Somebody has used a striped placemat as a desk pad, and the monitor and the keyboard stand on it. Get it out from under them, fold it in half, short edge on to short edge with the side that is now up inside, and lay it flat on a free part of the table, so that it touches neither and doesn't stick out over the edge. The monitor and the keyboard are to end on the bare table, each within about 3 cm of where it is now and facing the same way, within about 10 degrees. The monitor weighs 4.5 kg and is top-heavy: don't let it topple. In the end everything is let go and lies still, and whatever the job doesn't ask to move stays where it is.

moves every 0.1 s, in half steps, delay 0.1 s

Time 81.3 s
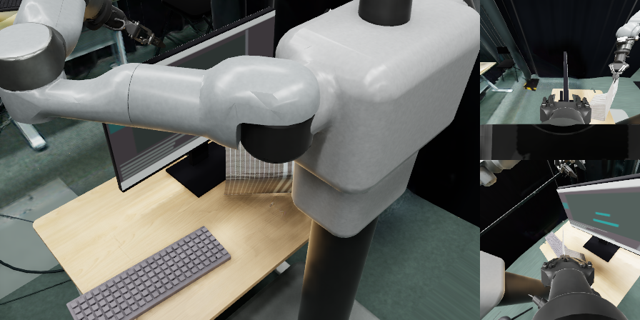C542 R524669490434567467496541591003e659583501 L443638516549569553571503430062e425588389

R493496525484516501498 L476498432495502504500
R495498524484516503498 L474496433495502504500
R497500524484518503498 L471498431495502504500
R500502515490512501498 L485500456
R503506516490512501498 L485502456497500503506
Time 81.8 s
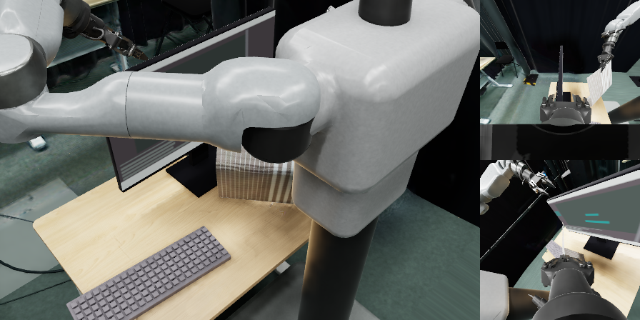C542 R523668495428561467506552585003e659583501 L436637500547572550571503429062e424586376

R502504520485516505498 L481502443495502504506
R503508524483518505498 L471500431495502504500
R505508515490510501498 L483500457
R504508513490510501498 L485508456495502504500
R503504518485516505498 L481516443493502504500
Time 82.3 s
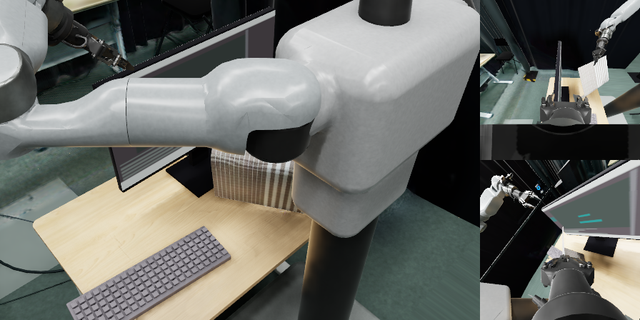C542 R522668499422555470514562577003e659582500 L431637488546576547569502428067e425585367

R504508522483518505498e496486501 L472516433493500504500
R506508513490510503498 L483512457
R506510513490510503498 L488520460497502503500
R503506518485516505498 L485532448495502506500
R504508522483518505498 L476540438493502504500e508494462
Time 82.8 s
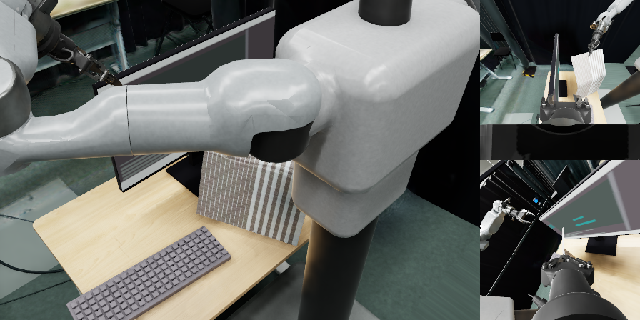C542 R522668503416547474520572567003e659580500 L424641475542579544570503428067e426585359

R504508513490510503498 L489526462494502502500e505488482
R504508513488510503498 L489530464493500504505
R501504516485514505498 L485542456493502506505
R503508518483516505498 L482554447493502506500
R503506510488510503498 L492538465
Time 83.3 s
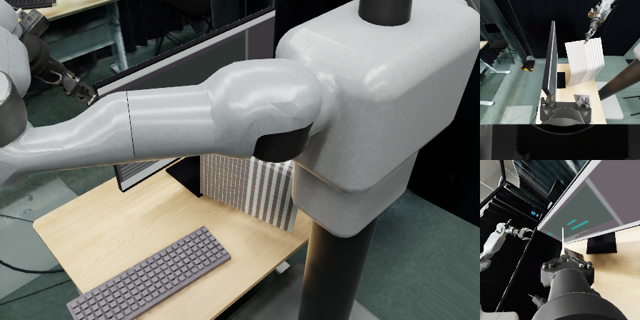C542 R522669507411540480524580555003e658580501 L419650464539583540568503427071e427585352

R503508512488512503498 L492538467494500502500
R501504516487516506498 L488548460493502504500
R503508518483516505498 L482558447492502507500
R503506510488510503498 L492540465495500504500
R501506512490510503498 L492536467496500501500
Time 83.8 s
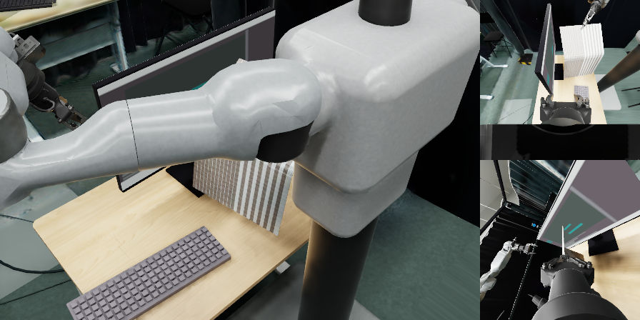C542 R523670511407535486526586543003e658581502 L415660454535586536568503427072e429587347

R500504513487512506498 L488548458495502504500
R500506515485514506498 L482560447492502507500
R502508508490508503498 L492540465493502504500e503496491
R502506506492506502498 L494536466494500502500
R501504510490508503498 L486542458495500506500
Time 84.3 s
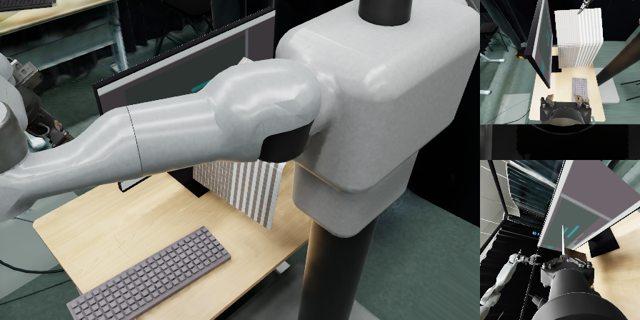C542 R523670514405530492526591532003e657582503 L411670445532589532567502426072e430588344

R501504510490510503498 L480554447493502506500
R500504506494506502498 L494538464494502502500
R501502502496502501498 L492538467494500502505
R501502502494502502498 L483548457493500506505
R501502504494504502498 L482560445491500505500
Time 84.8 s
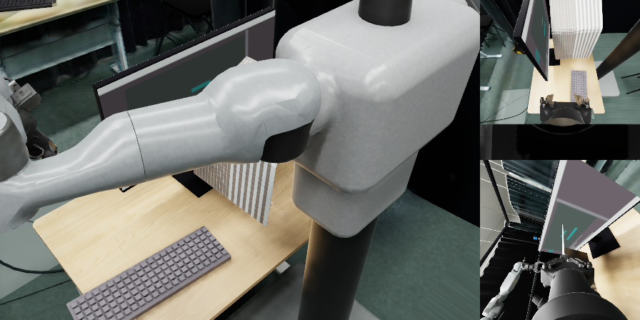C542 R523670516404528496526593526003e657582503 L407680435527592528566503425075e432589340

L491538463
L490536465495500504500
L483546457495502506500
L484558444493502504500
L489540462495500504500
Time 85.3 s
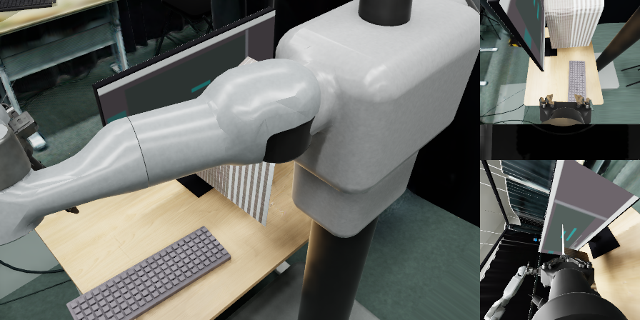C542 R523670516404527496526594524002e657582503 L402691425524594524565503424076e433590338

L489538464495498504500
L485546456493500504500
L484556444491500505500
L489538464495500504500
L492538465495500504500
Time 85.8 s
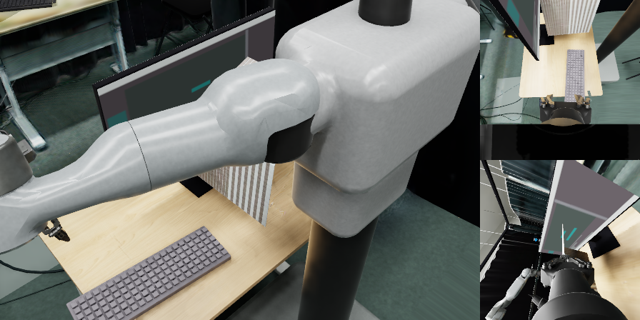C542 R523670516404527496526594524002e657582503 L398701416520596519565502424076e433592336

L486550458493502504500
L485562444491500505500
L491542463495500504500
L495542470496500501500
L490554465495500504500
